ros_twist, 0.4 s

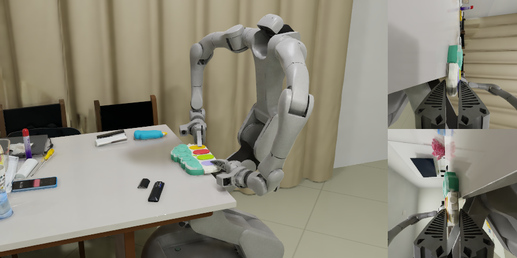R 263 -140 12, 31 94 -18, -6 -17 -98, 38. L 277 70 11, 20 -96 -17, 4 -17 98, 39. Camera 969 1680 827, -33 -88 -34, -94 35 0

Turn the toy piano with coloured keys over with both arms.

right_twist: {linear: {x: 0.001, y: -0.002, z: 0.020}, angular: {x: -0.01, y: -0.04, z: 0.00}}
right_gripper: {position: 0.034}
left_twist: {linear: {x: 0.001, y: 0.001, z: 0.020}, angular: {x: 0.00, y: -0.03, z: 0.01}}
left_gripper: {position: 0.034}
